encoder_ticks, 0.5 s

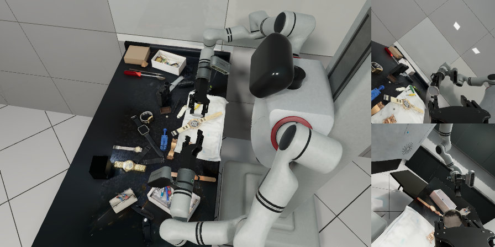R joints 17 82 -111 -83 -55 -69 48, 271 -60 166, 0 93 -37, 77 24 59, 48. L joints -17 -95 102 52 44 95 -117, 267 81 204, 0 -100 0, -64 0 77, 58. Camera 211 563 966, 10 -57 -82, -98 -17 0
2243,2982,780,1109,1426,1266,2597,48,1852,965,3203,2637,2554,3133,721,58

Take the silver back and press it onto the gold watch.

2327,2871,734,949,1260,1355,2859,38,1850,973,3200,2624,2551,3147,724,58
